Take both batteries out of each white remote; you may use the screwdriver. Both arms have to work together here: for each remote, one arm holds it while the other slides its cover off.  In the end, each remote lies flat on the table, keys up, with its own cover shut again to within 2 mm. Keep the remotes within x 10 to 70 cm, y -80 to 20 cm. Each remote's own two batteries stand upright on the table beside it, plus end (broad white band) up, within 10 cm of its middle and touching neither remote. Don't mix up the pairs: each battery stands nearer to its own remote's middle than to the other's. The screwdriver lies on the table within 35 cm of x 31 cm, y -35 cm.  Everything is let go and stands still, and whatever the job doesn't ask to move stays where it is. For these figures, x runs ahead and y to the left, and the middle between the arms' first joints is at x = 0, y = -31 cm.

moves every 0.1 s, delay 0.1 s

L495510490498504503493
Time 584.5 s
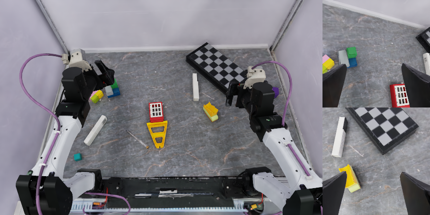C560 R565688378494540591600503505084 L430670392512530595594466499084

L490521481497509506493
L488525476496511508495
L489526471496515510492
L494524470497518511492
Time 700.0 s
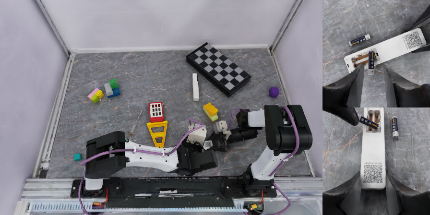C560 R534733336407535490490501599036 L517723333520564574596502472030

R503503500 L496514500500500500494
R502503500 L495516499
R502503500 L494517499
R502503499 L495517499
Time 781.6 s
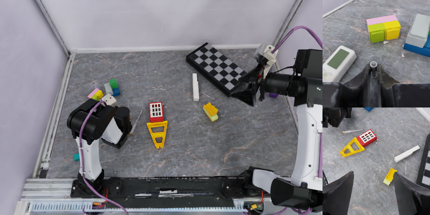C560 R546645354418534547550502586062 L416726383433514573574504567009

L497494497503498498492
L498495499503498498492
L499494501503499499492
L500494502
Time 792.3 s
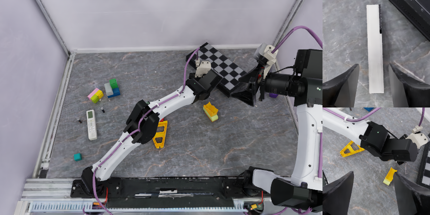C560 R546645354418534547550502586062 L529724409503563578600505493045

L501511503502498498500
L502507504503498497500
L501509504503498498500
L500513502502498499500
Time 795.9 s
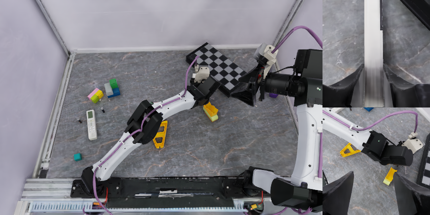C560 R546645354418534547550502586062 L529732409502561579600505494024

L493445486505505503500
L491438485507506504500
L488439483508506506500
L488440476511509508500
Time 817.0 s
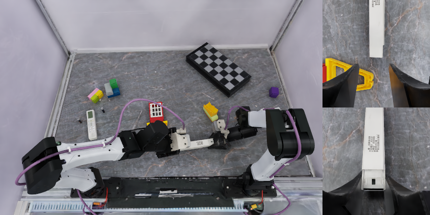C560 R535733337410542490489500599029 L501714333568569523511521403045

R501506492 L512498498489505494500
R501505493 L512499502488504494500
R501504495 L512499505488503494500
R500504495 L512499504488503494500
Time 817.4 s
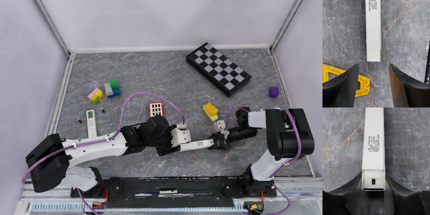C560 R535733337410542490489500599029 L503715333571569514509511401045

R500504495 L511498501491504495500
R501504495 L510496499494503495500
R502504497 L509495497496503495500
R502504497 L508495498498503496500
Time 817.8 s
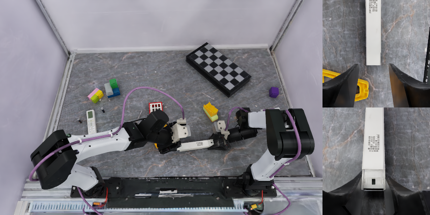C560 R535733336409541490489500599029 L504716334572569508509503400045

R501504496 L507495499498502496500
R501504496 L507495500499502497500
R501504496 L506495501499501497500
R502504497 L505496502
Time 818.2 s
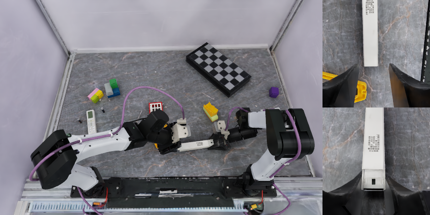C560 R535733336409541490490500599029 L505716334573568506507501400045

R502504497 L503497501
R502504497 L502499501
R502504496
R502504496
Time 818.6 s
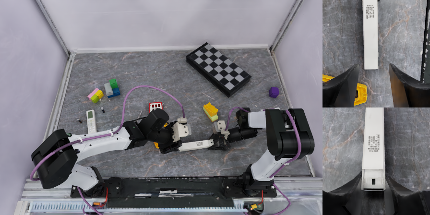C560 R535733336409541490490500599029 L506715334574567505507500400045

R501504496
R501504496
R501504496
R502504497 L499510501
R502504497 L499519502
R502504497 L498527503
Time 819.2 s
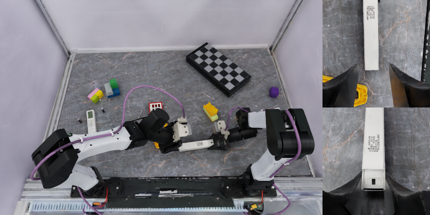C560 R535733336409541490490500599029 L506715334575566506507501400045

R502504497 L494532501
R502504497 L493530500
R501504496 L494520499
R501504496 L496516499
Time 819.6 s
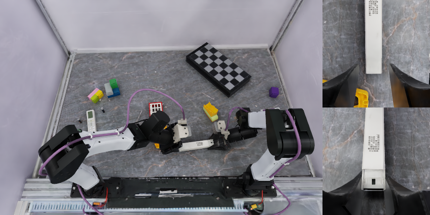C560 R535733336409541490490500599029 L506722336574567506508500400045

R502504496 L495515498
R502504497 L493518497
R502504497 L492520496
R501504496 L491520497
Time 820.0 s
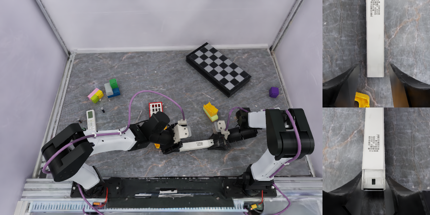C560 R535733336409541490490500599029 L507724336575566507508501400045

R502504497 L492519497
R502504497 L492517497
R502504497 L492513496
R502504496 L492511495
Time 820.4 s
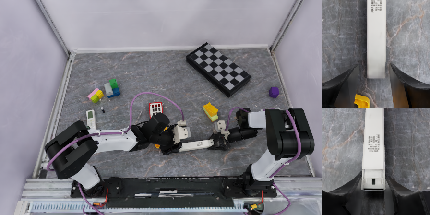C560 R535733336409541490490500599029 L507727337575566507509500400045

R502504496 L492510495
R502504497 L491510495
R501504496 L491511495
R501504496 L492509496
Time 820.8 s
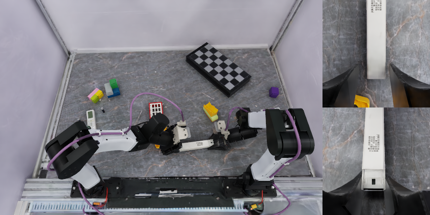C560 R535733336409541490490500599029 L507728336575566507508500400045

R502504496 L495505498
R502504497 L498502499
R502504497
R502504496
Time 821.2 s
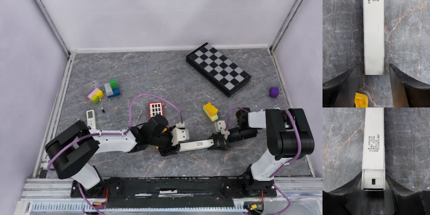C560 R535733336409541490490500599029 L505729336574567506507500400045

R502504497
R502504497
R501504496 L500500499500499500495
R502504496 L500500499500499500495
R502504496 L500500500500499500490
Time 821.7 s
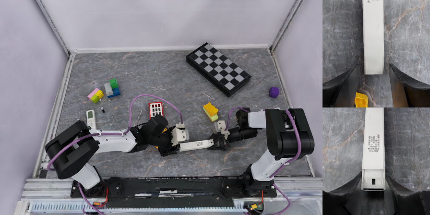C560 R535733336409541490490500599029 L505730336574567506507500400043

R502504497 L501499500500499500490
R502504496 L501498501500499499490
R501504496 L501498501500499499490
R502504496 L501498501500499499490
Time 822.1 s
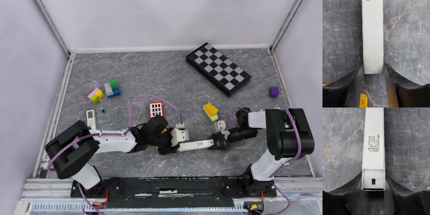C560 R535733336409541490490500599029 L505730336574567506507500400030

R502504496 L501499500500500500490
R502504497 L501499500500500500490
R502504496 L500499501500499500495
R501504496 L500499501500499500495
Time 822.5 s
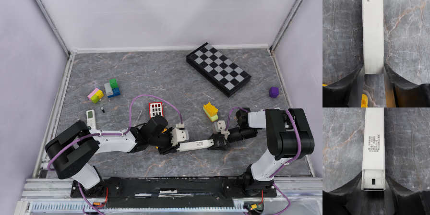C560 R535733336409541490490500599029 L505730336574567506507501400028

R502504496 L494487500500499500495
R502504496 L488476500500500500505
R502504497 L474474497500503501500
R502504496 L463477495501506502500
